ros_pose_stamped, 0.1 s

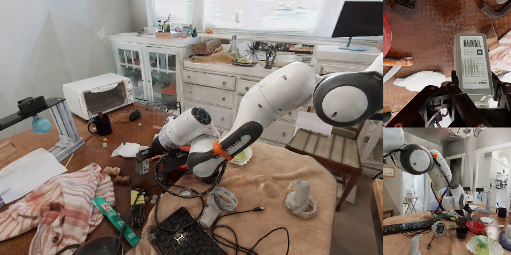R 892 87 97, 70 12 -70, 12 95 28, 42. Camera 386 533 625, 45 -73 -51, -85 -52 -1
pose: {position: {x: 0.8921, y: 0.0875, z: 0.0969}, orientation: {x: 0.109, y: 0.916, z: 0.112, w: 0.369}}
gripper: {position: 0.0417}

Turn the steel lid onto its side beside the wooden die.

pose: {position: {x: 0.8957, y: 0.0808, z: 0.0894}, orientation: {x: -0.042, y: 0.924, z: 0.035, w: 0.379}}
gripper: {position: 0.0010}
